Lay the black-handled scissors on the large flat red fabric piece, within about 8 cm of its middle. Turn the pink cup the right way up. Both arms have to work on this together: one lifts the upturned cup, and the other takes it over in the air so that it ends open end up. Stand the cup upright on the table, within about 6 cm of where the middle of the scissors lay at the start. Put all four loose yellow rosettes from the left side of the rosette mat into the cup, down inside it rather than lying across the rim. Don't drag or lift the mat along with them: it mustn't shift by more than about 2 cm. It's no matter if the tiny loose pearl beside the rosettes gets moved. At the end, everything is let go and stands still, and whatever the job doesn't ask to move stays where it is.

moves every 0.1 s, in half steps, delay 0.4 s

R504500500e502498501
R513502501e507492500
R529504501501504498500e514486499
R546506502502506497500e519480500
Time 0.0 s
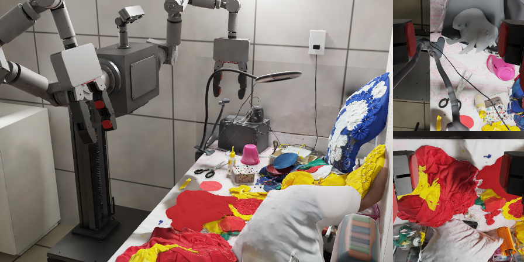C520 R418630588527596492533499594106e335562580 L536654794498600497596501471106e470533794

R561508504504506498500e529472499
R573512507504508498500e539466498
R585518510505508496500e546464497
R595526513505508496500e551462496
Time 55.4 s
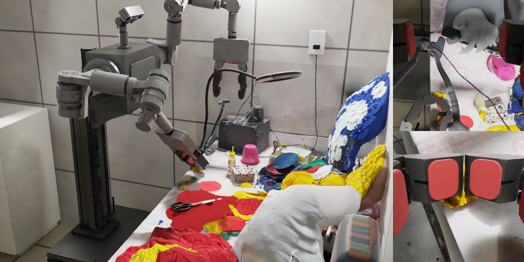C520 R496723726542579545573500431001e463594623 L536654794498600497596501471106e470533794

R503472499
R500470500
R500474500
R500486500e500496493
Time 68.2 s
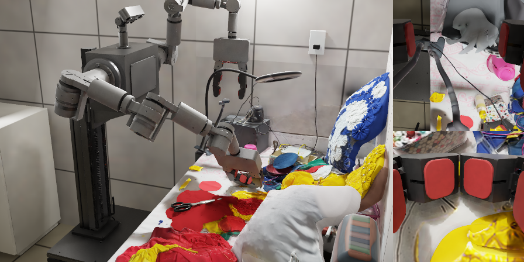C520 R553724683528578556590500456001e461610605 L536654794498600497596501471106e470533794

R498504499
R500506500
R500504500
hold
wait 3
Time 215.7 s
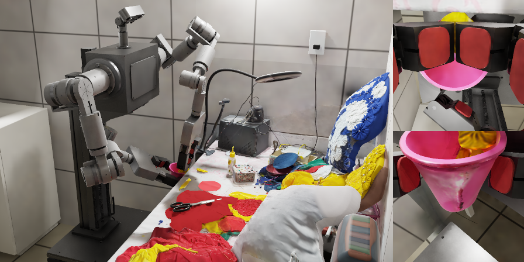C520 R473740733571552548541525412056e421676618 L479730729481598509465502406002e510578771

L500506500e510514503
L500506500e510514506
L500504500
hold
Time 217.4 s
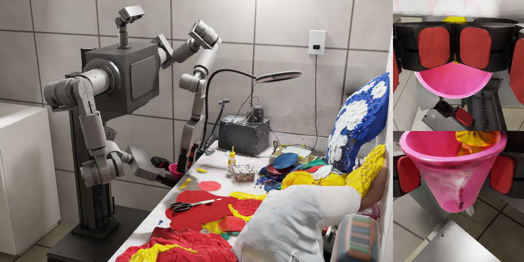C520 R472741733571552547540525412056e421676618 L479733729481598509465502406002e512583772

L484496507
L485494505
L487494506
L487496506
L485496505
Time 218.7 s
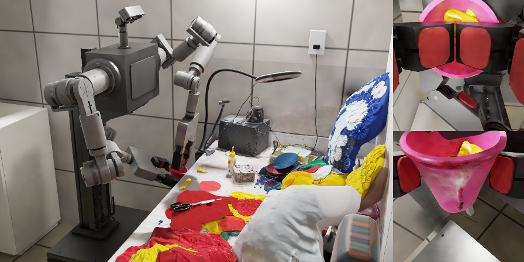C520 R472741733571552547541525412056e421676618 L472730732481598509466502406002e511578772

L503480499
L504476498
L504472498e486472503
L503480499e484472500
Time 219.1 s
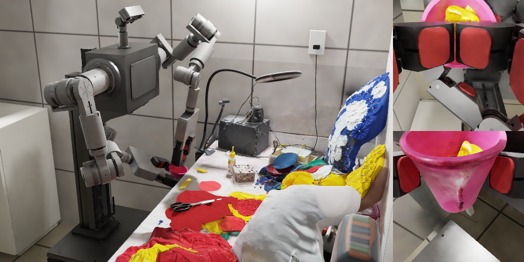C520 R472741733571552547541525412056e421676618 L473726732481598509466502406002e511575774

L501490498
hold
hold
hold
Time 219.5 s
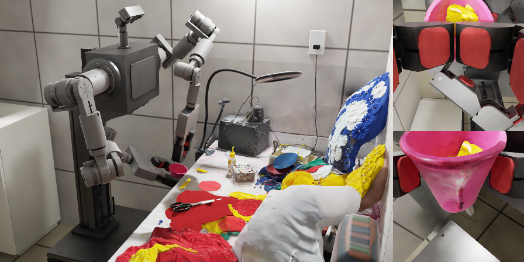C520 R472741733571552547541525412056e421676618 L474720732481598509466502406002e510572775

hold
L514498492e501502498
L546492474499500497500e500506496
L581482458e501510494
L600476455498500496500e501514494
L593476465e503512495
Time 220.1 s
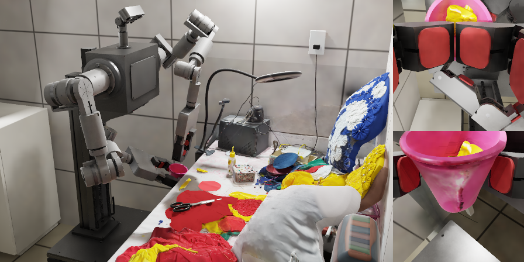C520 R472741733571552547541525412056e421676618 L474719731481598509466502406002e509570775

L562482479499500497500e500510496
L523492493e501504498
hold
hold
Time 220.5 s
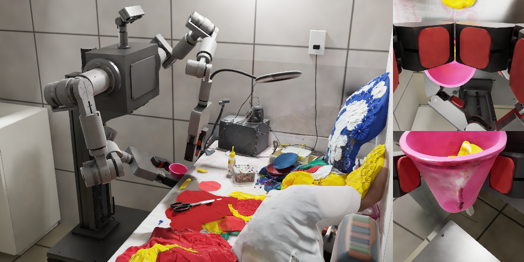C520 R472741733571552547541525412056e421676618 L491715722484598507466501406002e509572774

hold
hold
L507510497
L511518493
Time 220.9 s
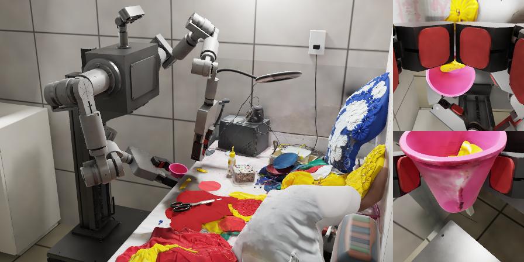C520 R472741733571552547541525412056e421676618 L497714720485599507466501406002e509573773

L514520492
L511518493
L510514495
L509514494
L508512495
L507510497
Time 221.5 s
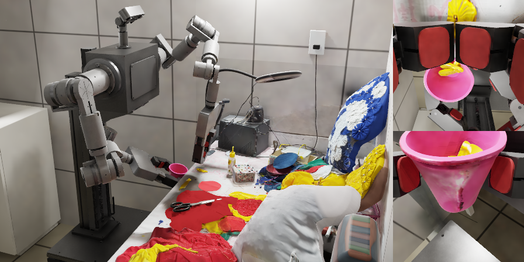C520 R472741733571552547541525412056e421676618 L498717719484598507466501406002e510576772

L504510498
L504512498
L504510498e509518501
L504508498e508518502
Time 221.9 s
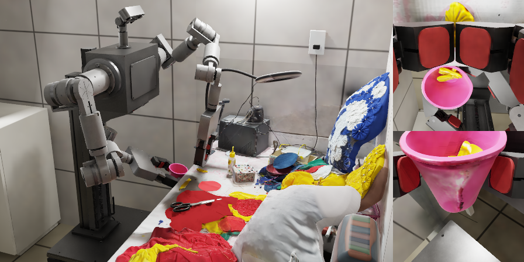C520 R472741733571552547541525412056e421676618 L500720718484598507466501406002e510579771

L503506499
L503506499
L501506498
L500508500
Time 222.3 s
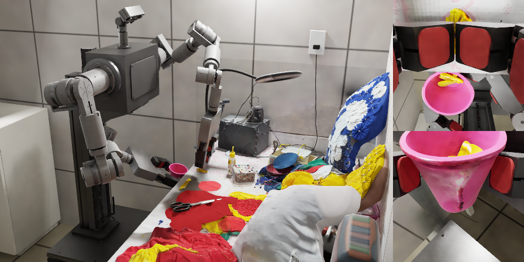C520 R472741733571552547541525412056e421676618 L501722718484599507465502406002e511582770

L502506501
L502506501
L501506498
L501504498
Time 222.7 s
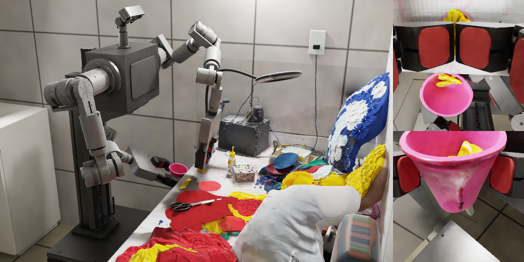C520 R472741733571552547541525412056e421676618 L501723718484598507466501406002e511583770

L500504500
hold
L500504500
L500506500e505512503
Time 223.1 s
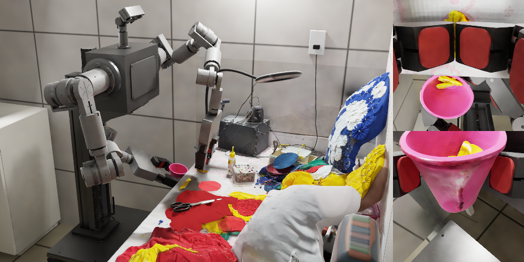C520 R472741733571552547541525412056e421676618 L501724718484598507466501406002e512584770

L500506500e507514504
L501504498
L501504498
L500506500
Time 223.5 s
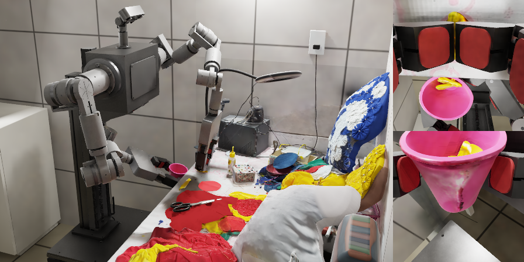C520 R472741733571552547541525412056e421676618 L502725717484599507466501406002e512584770

hold
hold
hold
hold
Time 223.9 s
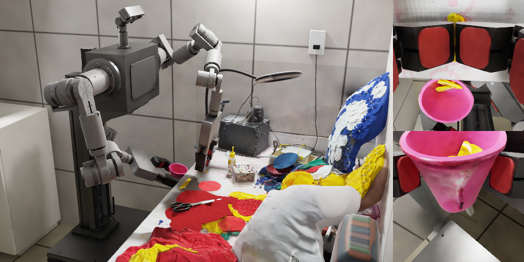C520 R472741733571552547541525412056e421676618 L501726717484598507465501406002e512586770

hold
L500502500
hold
hold
hold
hold
L500502500
L500504500
hold
hold
hold
hold
L500502500
L500504500
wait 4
L491500506
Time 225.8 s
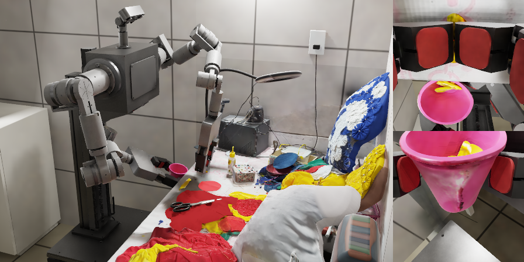C520 R472741733571552547541525412056e421676618 L501727717484598507466501406001e513587770

L483500513
L480500514
L480500514
L480500514
L481500512
L481500512
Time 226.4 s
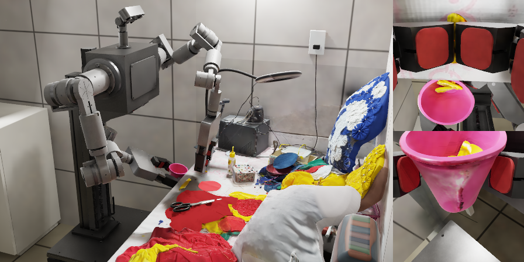C520 R472741733571552547541525412056e421676618 L500727718485599507466501406001e513585771

L480500514
L479500511
L479500511
L479500511
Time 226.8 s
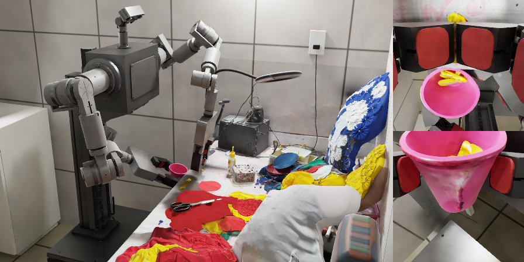C520 R472741733571552547541525412056e421676618 L496727721485599507466501406001e513583772

L478500510
L479500508
L479500508
L478500510
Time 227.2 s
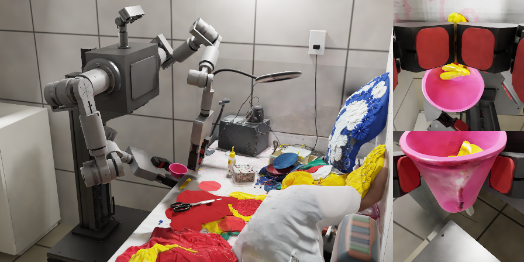C520 R472741733571552547541525412056e421676618 L492727724485599507466501406001e512580773

L478500510
L479502508
L479502508
L477500507
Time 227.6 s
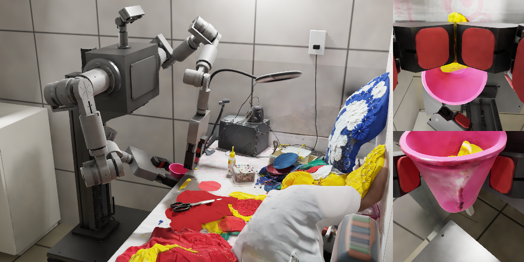C520 R472741733571552547541525412056e421676618 L487727726485599507466501406001e512578773

L476500509
L478502510
L479502508
L477502507
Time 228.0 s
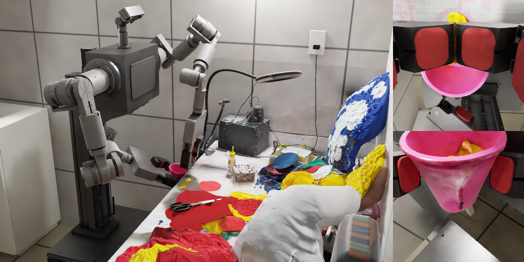C520 R472741733571552547541525412056e421676618 L483727728485599507466501406001e511576773

L477502507
L492490502
L504476498
L507472497
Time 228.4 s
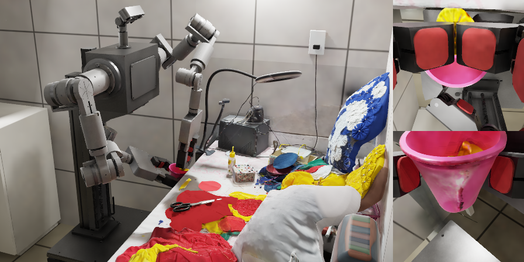C520 R472741733571552547541525412056e421676618 L478728730484599507466502406000e510575773

L505472496
L505472499
L503482499
L504482498
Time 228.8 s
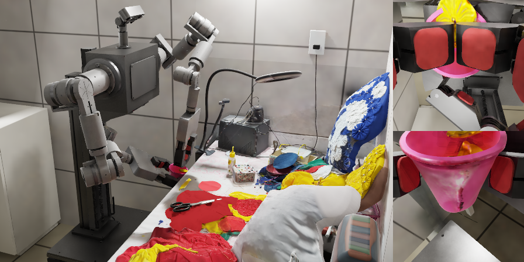C520 R472741733571552547541525412056e421676618 L476726730484598508466502406000e509573773

L505476496e487478502
L507472497e485472502
L505472499
L503484499
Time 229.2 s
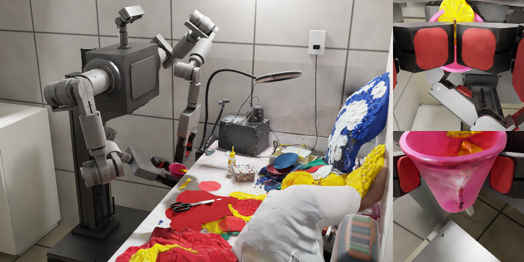C520 R472741733571552547541525412056e421676618 L477720730484598508466502406000e508570775

L502496501
hold
hold
L501512498
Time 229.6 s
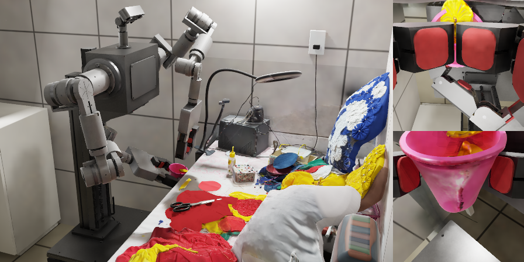C520 R472741733571552547541525412056e421676618 L479716729485599508466502406000e507567776

L503524499
L500530500501500503500
L500530500
L502528501
L502516501
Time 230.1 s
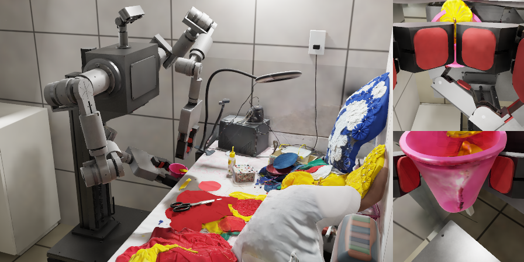C520 R472741733571552547541525412056e421676618 L479717729484598507466502406000e507567776

L500518500502500501500
L500524500
L502528501501500503500
L502530501
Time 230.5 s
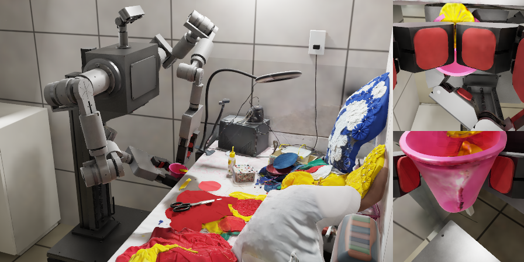C520 R472741733571552547541525412056e421676618 L479722729483598508466502406000e508571774

L500522500
L500516500
L500518500
L500520500502500501500e510526499
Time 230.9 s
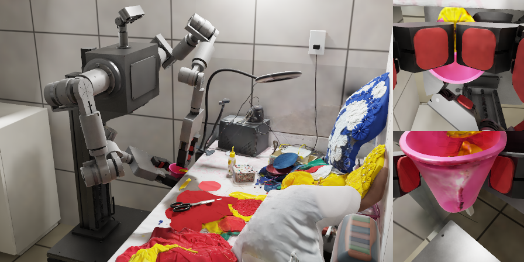C520 R472741733571552547541525412056e421676618 L479727729482598508466502406000e509575772

L500518500e512528500
L499518502
L500518500
L500510500
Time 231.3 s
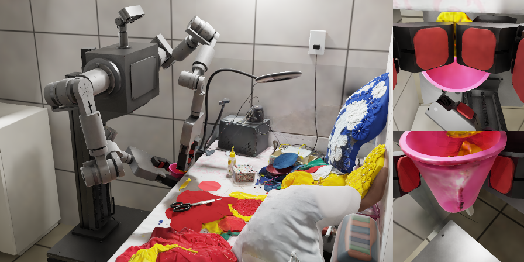C520 R472741733571552547541525412056e421676618 L479731729482598509466502406000e510578771

hold
L493498503
L485496505
L484496507
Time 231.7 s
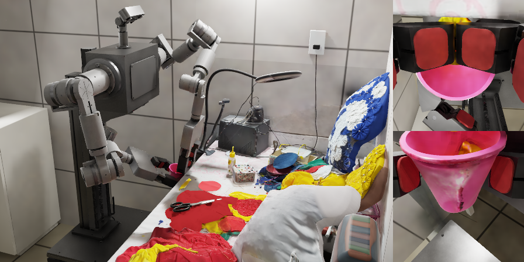C520 R472741733571552547540525412056e421676618 L480734729481598509466502406000e511581771

L484496507e506502509
L485494505e508504510
L484496507
L487496506
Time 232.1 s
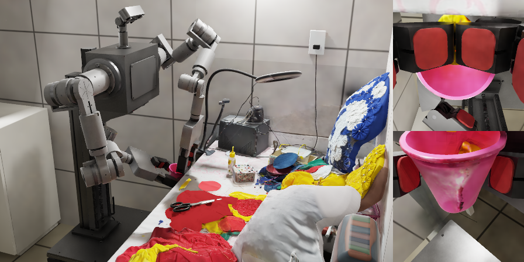C520 R472741733571552547541525412056e421676618 L479734730482598509466502406000e511581771

L487496506
L485494505
L487494506
L493486503
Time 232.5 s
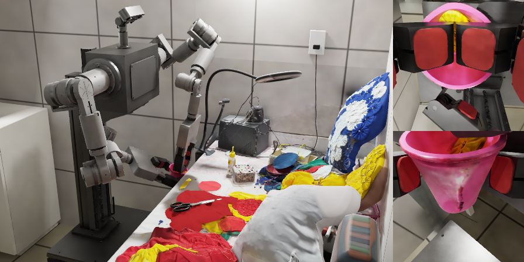C520 R472741733571552547541525412056e421676618 L475733732482598509466503406000e511581771

L500476500
L504472498
L503480499
L503480499
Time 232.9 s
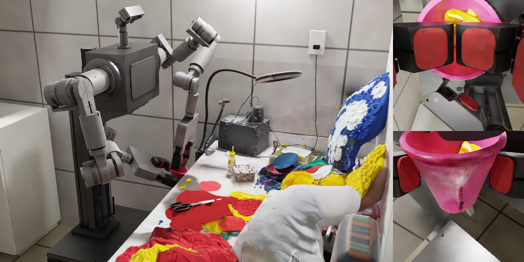C520 R472741733571552547541525412056e421676618 L472732733482598509465502406000e511579772

L503476499
L504472498
L503472499
L503476499e486472503
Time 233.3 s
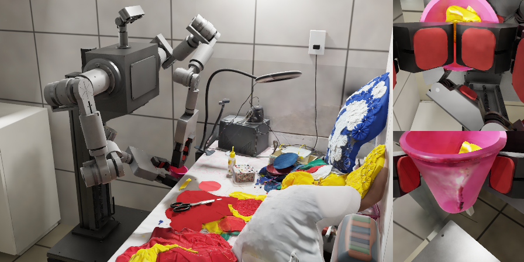C520 R472741733571552547541525412056e421676618 L473727733482598509466502406000e511576773

L503476499e483468501
L502472497
L501480498
L500492500
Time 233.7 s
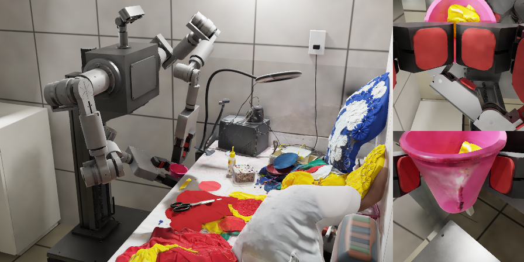C520 R472741733571552547541525412056e421676618 L473721732481598509466502406000e510573775

hold
hold
hold
L518484494498500499500e498488508
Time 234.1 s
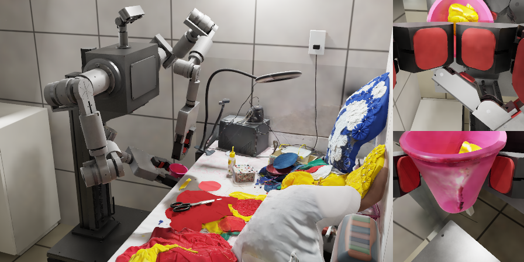C520 R472741733571552547541525412056e421676618 L474718732482598509466502406000e508569776

L560444482495498492500e484454523
L597394467490496485500e463416538
L609354456485496482500e441394551
L593338454483500482500e431396556
L564350459483502485500e434416551
L534400474486502492500e454448538
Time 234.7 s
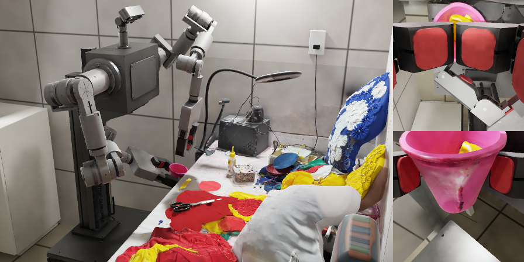C520 R472741733571552547541525412056e421676618 L482709729485599507466501406000e506562779

L511460490495500497500e481478516
L501492498
hold
hold
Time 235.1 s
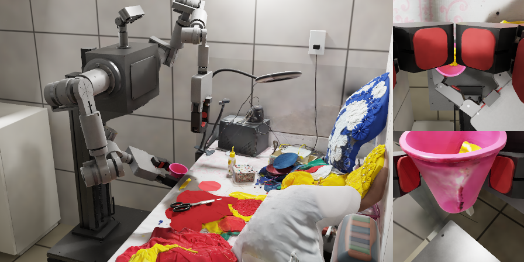C520 R472741733571552547541525412056e421676618 L499680720497600495466494406000e494545788

hold
R499462509497492486500e504496500
R499376525492478460500e517490503
R490316532491472441500e524486503
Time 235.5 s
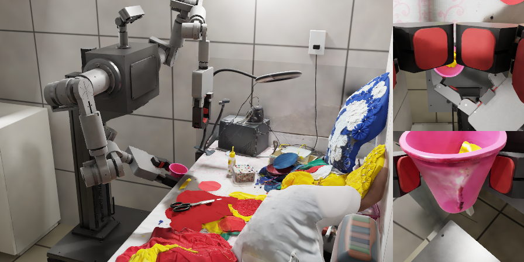C520 R472741733571552547541525412056e421676618 L500677720497600494466493406000e492542790

R486346520494480452500e519488504
R492430505496492479500e508494502
R500486500
hold
hold
